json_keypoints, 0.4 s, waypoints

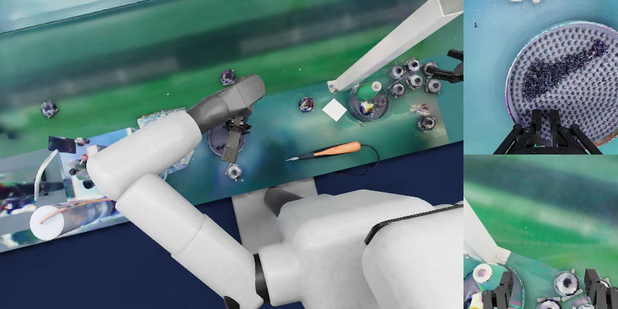R 361 -433 199, 74 32 -59, 38 -93 -3, 72. L 327 158 24, -17 8 -98, 47 88 0, 9. Camera 209 202 835, 6 -2 -100, -23 -97 0
{"right": {"points": [271.6, -471.4, 269.7, 343.6, -390.2, 200.7, 378.4, -475.7, 198.1]}, "left": {"points": [346.7, 147.7, 142.1, 333.7, 170.5, 24.1, 320.1, 144.6, 24.2]}}

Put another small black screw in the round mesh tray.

{"left": {"points": [333.9, 145.4, 152.0, 319.7, 166.7, 34.1, 308.3, 144.1, 34.1]}}
